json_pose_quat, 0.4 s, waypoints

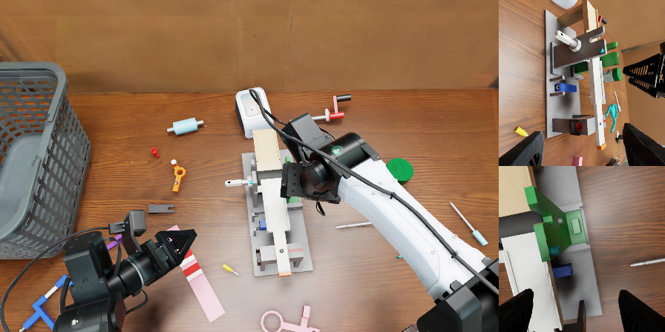R 334 -83 190, 28 2 -96, -12 -99 -5, 68. L 219 170 203, 62 -64 -45, 4 -54 84, 60. Camera 20 36 866, 48 0 -88, -2 -100 -1
{"right": {"position": [0.334, -0.083, 0.190], "rotation": [0.017, -0.988, 0.063, -0.140], "gripper": 0.068}, "left": {"position": [0.219, 0.170, 0.203], "rotation": [0.445, 0.832, 0.176, 0.281], "gripper": 0.060}}

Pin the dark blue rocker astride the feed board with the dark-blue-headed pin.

{"right": {"position": [0.355, -0.158, 0.230], "rotation": [0.084, -0.958, 0.255, -0.100], "gripper": 0.069}, "left": {"position": [0.219, 0.169, 0.203], "rotation": [0.446, 0.832, 0.176, 0.280], "gripper": 0.059}}
